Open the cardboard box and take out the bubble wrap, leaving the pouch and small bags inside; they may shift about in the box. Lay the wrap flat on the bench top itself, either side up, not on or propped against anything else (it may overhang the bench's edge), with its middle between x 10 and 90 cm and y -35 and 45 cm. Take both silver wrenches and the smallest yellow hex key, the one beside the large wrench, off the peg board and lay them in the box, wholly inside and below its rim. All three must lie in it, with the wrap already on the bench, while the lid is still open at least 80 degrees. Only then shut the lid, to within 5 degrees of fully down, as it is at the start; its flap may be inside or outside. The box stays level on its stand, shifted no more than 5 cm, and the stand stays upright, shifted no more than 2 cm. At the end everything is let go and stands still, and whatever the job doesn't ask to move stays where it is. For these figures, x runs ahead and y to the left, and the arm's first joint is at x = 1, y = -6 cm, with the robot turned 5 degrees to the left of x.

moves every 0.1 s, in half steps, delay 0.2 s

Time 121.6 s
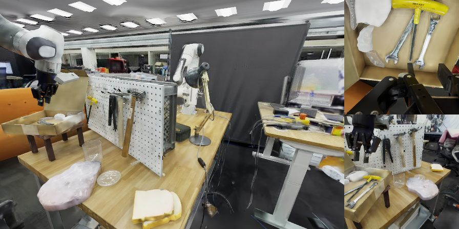C518 R341543424469595505512509401039e387437312

R487434557511466466500
R487430565512466466507
R484430571513468464500
R483424592522482470507
R481418608528494476500
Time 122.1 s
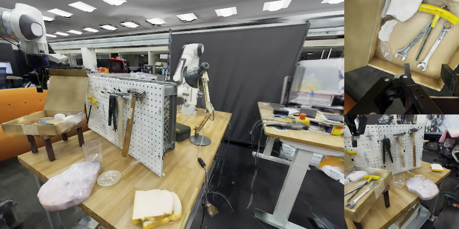C518 R338528431490599512537514408050e383438313

R488426615532512488505
R491436616533524497500
R496446616535532504500
R496454616536534507500
R494456615537536509500
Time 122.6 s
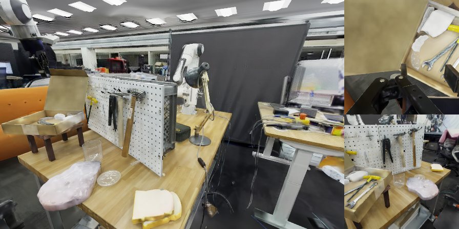C518 R335510448501594533534531411056e379439315

R490456614537536509500
R490456609536536511500
R490458609534536511500
R493468595529530508500
R493478583523524506500
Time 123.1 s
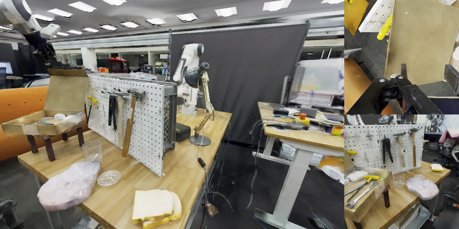C518 R334498464506584554512553416056e376442318

R494496562515516506500
R498508546509510503500
R500514534504506501500
R500516528
R501516526
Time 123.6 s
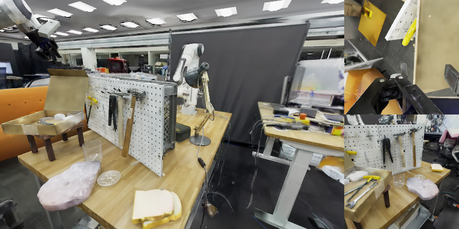C518 R333493471509579561502561421056e374445321

R500518523
R501518520
R501514515
R499506508
hold
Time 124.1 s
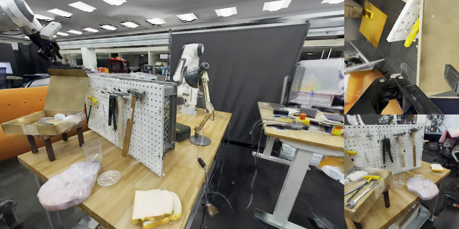C518 R334495474510578562501562421056e373447323

R501496496
R502496494
R503498492
R503500492
R503500492
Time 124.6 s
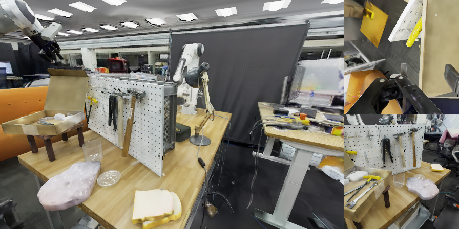C518 R333496475509578562501562422056e373449325

R503500492
R502498494
R502498494
R502498494
R501500496
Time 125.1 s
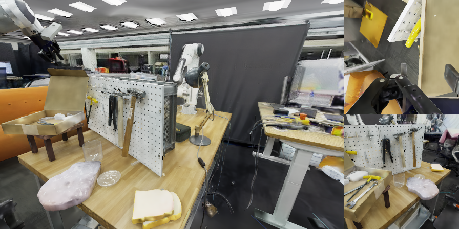C518 R333496475510578562501562421056e373448325

R501500496
R501502496
R501502496
R502518507
R504532518
R507554539500498500489
R507570556502498501489
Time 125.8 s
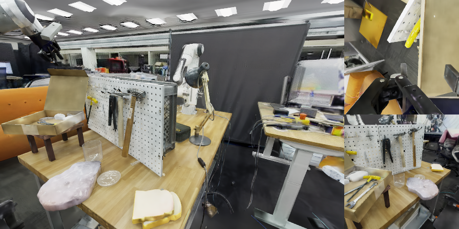C518 R334496475510579561501561421056e373449325

R503564561504498501492
R499556566506498502495
R499546568505498504495
R496528556505498504495
R493514547508496503500
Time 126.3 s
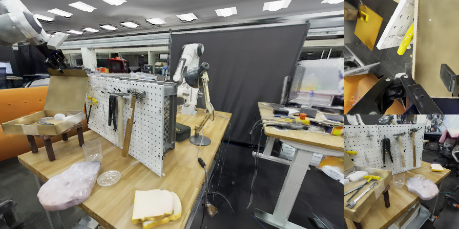C518 R336508480512580559501559419040e372453329

R493502536508496503500
R493498530506496502500
R494496528506496502460
R495498526506496502460
R494502523504496501463
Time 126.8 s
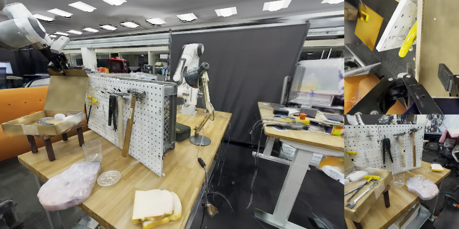C518 R336510482511579560501560420039e372457332

R496504518502496501473
R498502510502498501481
R499500504502498501491
hold
hold
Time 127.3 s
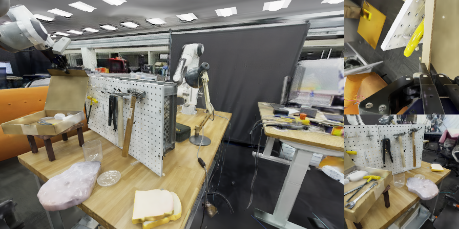C518 R335510485510578561501561421004e372459334

R499496502
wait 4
R500492483504500501497
R499486463508500501497
R501480441511500500497
R505474417513502500497
R515472397513506500497
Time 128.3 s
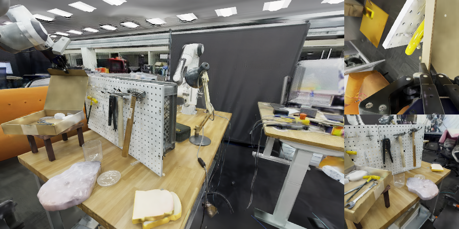C518 R334509485508576565503565424004e372456332

R524472383513508500497
R527476374513510500497
R529480370515510499497
R531488369517510500497
R531494369516510502497
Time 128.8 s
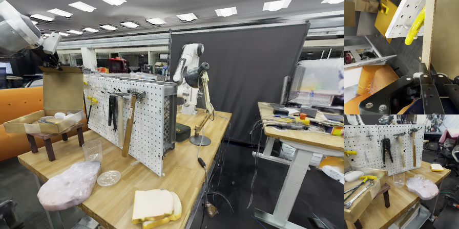C518 R332505473506567574505574433004e374445320

R534500372516512502497
R536500375518512504497
R534502385516512504497
R533504393515512506497
R532502420509512503497
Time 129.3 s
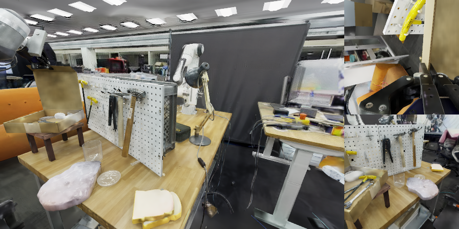C518 R332504456506556583505582444004e375435307

R531498445505512504497
R528494465503512503497
R526492476501512503497
R525492477503510503520
R524492475503510503520
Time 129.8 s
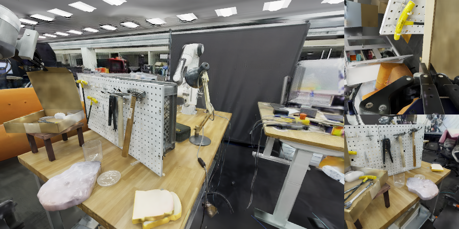C518 R333506448506553584505584446004e377432300

R523490468508510503518
R520490463510510502509
R521500450513510500500
R522508440513510500500
R524518424516510502500
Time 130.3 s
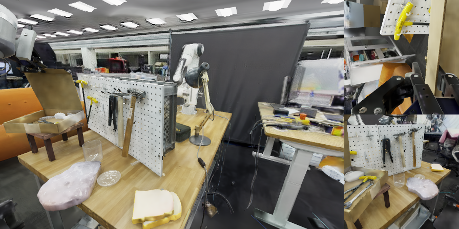C518 R333506444506551586503586449024e377431297

R524524413519510501500
R524520417518510502500
R521524414518508502508
R521526414518508502508
R521530414520508503506
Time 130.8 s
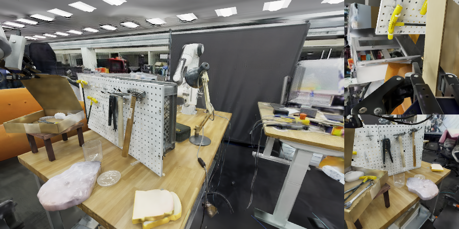C518 R334512433506545589503589455025e378429291

R520536416520508503505
R519540420520508503505
R518544421520506503505
R517526442516506502500
R517528447516504502507
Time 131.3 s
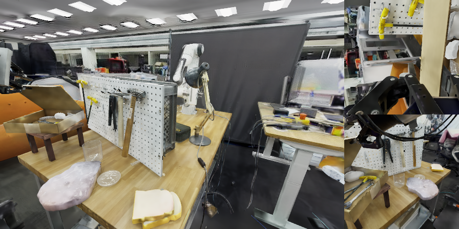C518 R335525417507537593502593463037e379427285

R516532451518504502507
R516544446520504503505
R511532457516504504500
R509542463516504504507
R507550469516504504507
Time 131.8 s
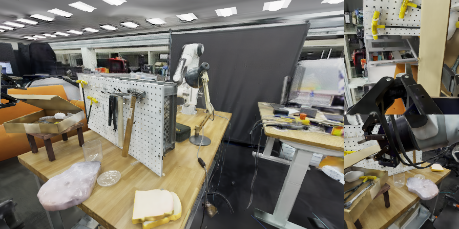C518 R336535407508531595502595468044e377427285

R507556470516504502507
R506570472516502502500
R505576476516502504500
R504562484514502503500
R503562491512502502507
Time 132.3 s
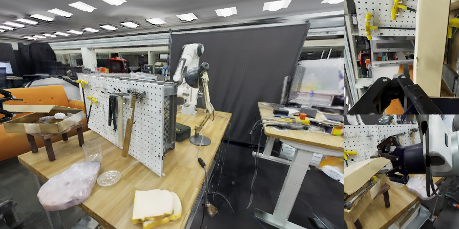C518 R337547400508525596502597474051e372430291

R502562494512502502507
R503564497509502503507
R502568501509502503500
R500556487509500503507
R499544474508500503505
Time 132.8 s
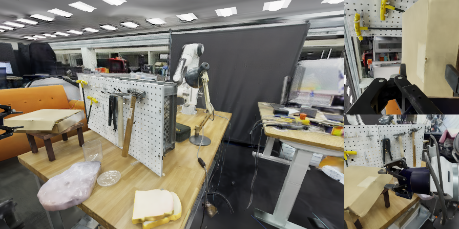C518 R337559397509523597502597477059e365435300

R501518458506502502513
R506496449504504501509
R513478447502506501508
R517468453504506501500
R519462466504506501500
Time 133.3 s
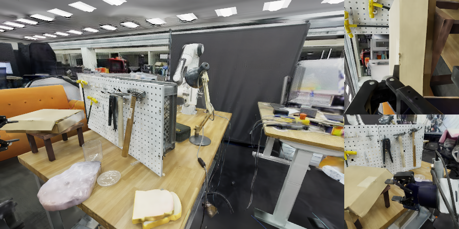C518 R336569390508524597502597475074e360438305

R526452465500508500505
R532444459494510500505
R528450465494510500500
R522454476498506499500
R520462486
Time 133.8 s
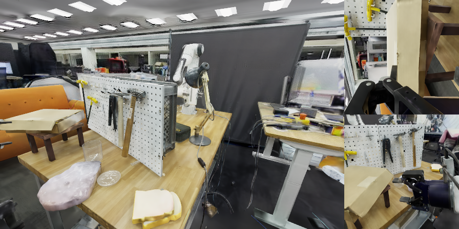C518 R337567384510527596500596472079e361436301

R518474492503504497500
R517480495501506496500
R514482497501506496500
R510482497
R507486498
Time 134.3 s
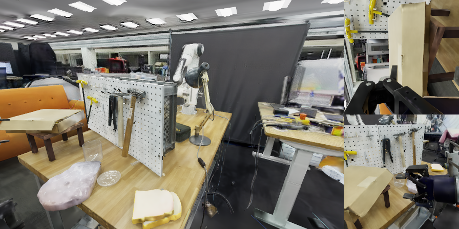C518 R339563382512528595500596472079e365433295

R505492498
R503496499
hold
hold
hold
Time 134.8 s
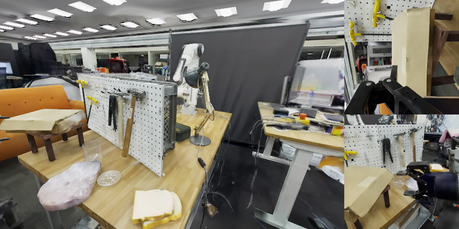C518 R340561382513527595501596472079e366432294

hold
hold
hold
hold
hold
